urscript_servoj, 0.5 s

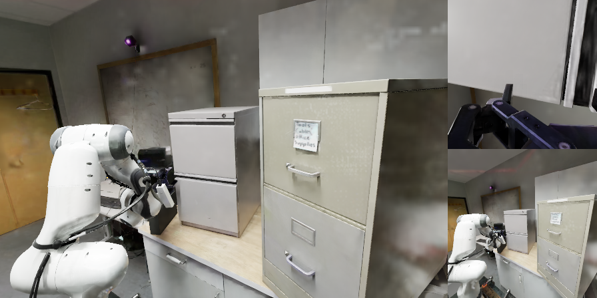R joints 33 21 5 -131 -149 93 75, 633 310 355, 93 6 35, 35 5 -94, 87. Camera -171 -572 756, 81 54 -23, 55 -83 -5
servoj([0.5717, 0.3640, 0.0813, -2.2844, -2.6066, 1.6189, 1.3005])
rq_move(1)

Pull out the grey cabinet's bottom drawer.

servoj([0.5613, 0.3594, 0.0764, -2.2770, -2.6248, 1.6517, 1.2722])
rq_move(0)
